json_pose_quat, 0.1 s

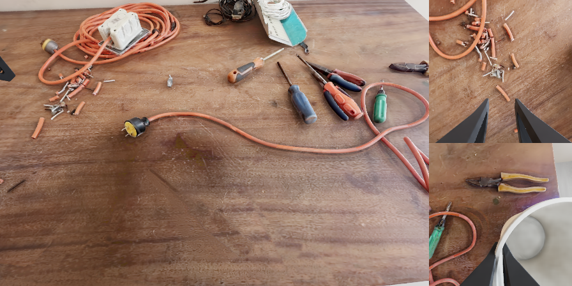R 509 -499 147, 39 -13 -91, -9 -99 10, 6. L 480 378 127, 20 -12 -97, -56 -83 -1, 32. Base. Camera 219 26 340, 50 -1 -87, 0 -100 0
{"right": {"position": [0.509, -0.499, 0.147], "rotation": [0.058, 0.977, -0.036, 0.204], "gripper": 0.006}, "left": {"position": [0.480, 0.378, 0.127], "rotation": [0.029, 0.950, -0.289, 0.116], "gripper": 0.032}, "base": [0.000, 0.000, 0.000]}

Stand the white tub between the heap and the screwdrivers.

{"right": {"position": [0.518, -0.476, 0.170], "rotation": [0.046, 0.972, -0.010, 0.228], "gripper": 0.000}, "left": {"position": [0.468, 0.380, 0.113], "rotation": [0.034, 0.943, -0.316, 0.096], "gripper": 0.031}}
